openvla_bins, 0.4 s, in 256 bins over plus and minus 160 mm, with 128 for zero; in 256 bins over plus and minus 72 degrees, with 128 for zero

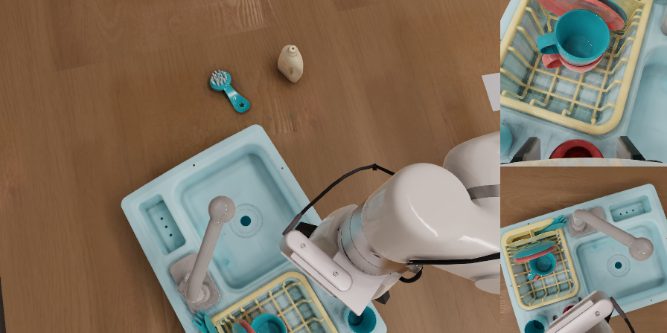R 109 153 650, -17 43 89, -76 -63 16, 52. Camera 832, 0 -23 -97

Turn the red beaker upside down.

128 128 129 122 123 129 160
